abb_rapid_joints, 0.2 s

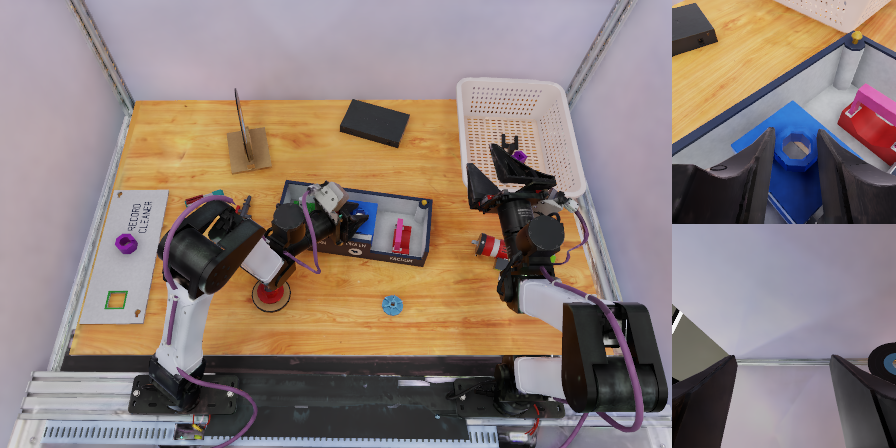R joints 1 74 18 67 -5 107, 370 -252 270, 98 10 18, 14 30 -94, 71. L joints -36 120 42 76 18 -1, 370 -27 88, 59 -81 -5, -81 -59 4, 32. Camera -171 17 974, 50 1 -87, 1 -100 0
T_ROB_R: MoveAbsJ [0.8,74.2,18.2,67.2,-5.1,107.2], vmax, fine, tool0;
T_ROB_R: g_MoveTo 70.6;
T_ROB_L: MoveAbsJ [-35.9,119.7,41.7,75.6,18.3,-1.4], vmax, fine, tool0;
T_ROB_L: g_MoveTo 32.1;

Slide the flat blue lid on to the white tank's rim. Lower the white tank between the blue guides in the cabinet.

T_ROB_R: g_MoveTo 71.3;
T_ROB_L: MoveAbsJ [-36.0,119.5,41.7,74.4,18.2,-1.5], vmax, fine, tool0;
T_ROB_L: g_MoveTo 33.3;
